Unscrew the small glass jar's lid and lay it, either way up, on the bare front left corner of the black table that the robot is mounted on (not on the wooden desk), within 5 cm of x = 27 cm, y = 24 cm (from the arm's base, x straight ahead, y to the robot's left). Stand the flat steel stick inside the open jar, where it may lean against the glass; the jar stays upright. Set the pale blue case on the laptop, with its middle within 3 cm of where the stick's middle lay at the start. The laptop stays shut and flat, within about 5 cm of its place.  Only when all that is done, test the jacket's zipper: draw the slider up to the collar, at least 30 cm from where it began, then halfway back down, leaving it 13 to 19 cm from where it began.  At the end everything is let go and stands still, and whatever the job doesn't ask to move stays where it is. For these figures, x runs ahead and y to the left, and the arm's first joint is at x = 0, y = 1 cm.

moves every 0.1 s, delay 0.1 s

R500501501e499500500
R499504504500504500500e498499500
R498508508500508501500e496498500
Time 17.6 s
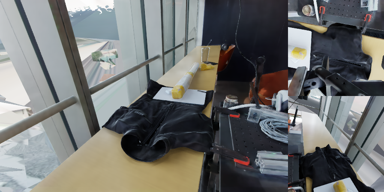C525 R561492356505599511474512404088e672434312

R496514514500514502500e493497499
R495520521500520502500e489496499
R495526527500525503500e486495499
R495532532499529503500e483494499
R496536536499534504500e481494500
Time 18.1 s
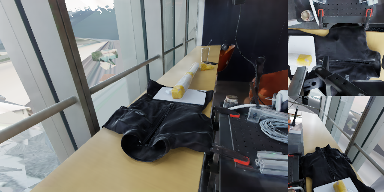C525 R560497361506599509455511411088e669432312

R498540539499538504500e480494500
R500543540500541505500e479493501
R503546541500544505500e478493502
R507549542499547505500e477494504
R511551542499549504500e476494506
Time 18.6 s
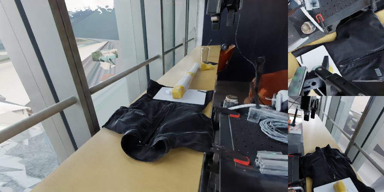C525 R560512375506600506419508442088e661430313

R515552542499551504500e476494508
R518553541499553505500e476494509
R521554540499554505500e476495511
R525554537499555504500e477495512
R529553534499555504500e478496513
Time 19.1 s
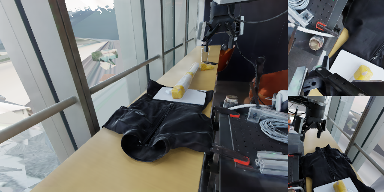C525 R567531391505600503400505502088e653428317

R531552531500554504500e479496514
R533551527500553504500e481497515
R535548523500552503500e483498515
R536546520500551503500e484498516
R536542517500549503500e486499516
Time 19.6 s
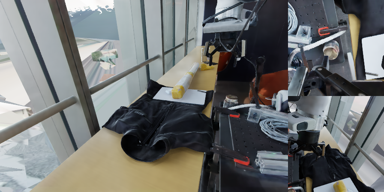C525 R581552403503600500427502568088e645426323

R535539514500546503500e487499516
R533535511500543503500e489499515
R531532508500539502500e491500514
R528528506500535502500e492500513
R525524504500530502500e494500511
